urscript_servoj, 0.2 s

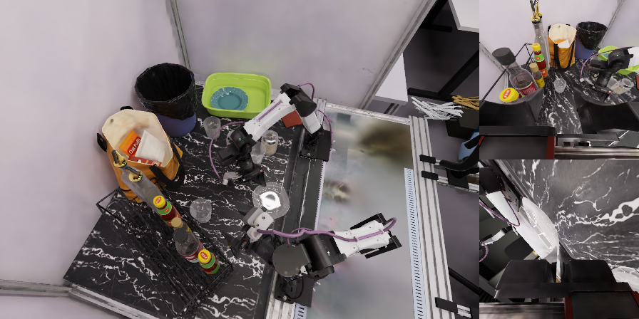R joints 45 120 90 -61 -40 1, 174 23 77, -45 44 -77, 52 -57 -63, 3. L joints 33 32 54 -31 58 8, 213 281 344, 91 -41 -9, -41 -91 1, 69. Camera 142 451 972, 15 -49 -86, -96 -28 0
servoj([0.7827, 2.0906, 1.5647, -1.0623, -0.6894, 0.0258]) # right
rq_move(245) # right
servoj([0.5826, 0.5603, 0.9366, -0.5471, 1.0055, 0.1366]) # left
rq_move(51) # left

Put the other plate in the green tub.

servoj([0.7700, 2.0657, 1.5951, -1.0934, -0.6961, 0.0331]) # right
rq_move(255) # right
rq_move(49) # left
